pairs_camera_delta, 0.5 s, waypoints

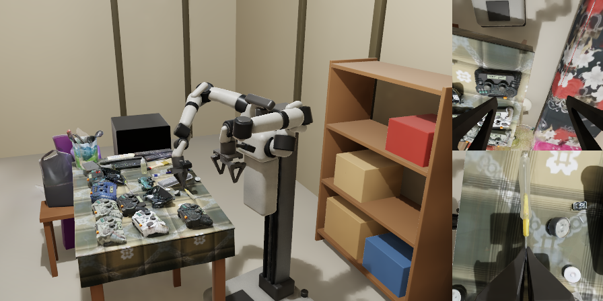R -192 160 1878, 20 98 -5, -89 16 -43, 2. L 7 90 1519, 0 94 35, 55 29 -78, 89. Base. Camera 816, 0 -94 -34

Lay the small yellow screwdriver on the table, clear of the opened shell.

R: position x=-1 y=+6 z=+3 rotation rx=+0.0 ry=+0.0 rz=+0.0 grip=-2 | L: position x=+0 y=+0 z=+0 grip=-1 | base forward=+0 left=+0 turn_left=+0.0
